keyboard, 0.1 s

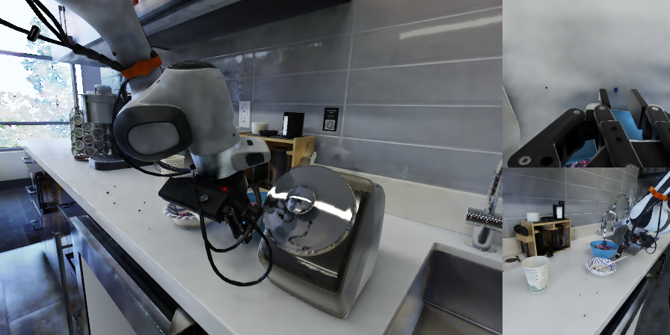R -12 256 495, 23 93 30, -78 0 62, 26. Camera 280, 1 22 98, 100 -3 0

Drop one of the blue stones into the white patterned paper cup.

> f2
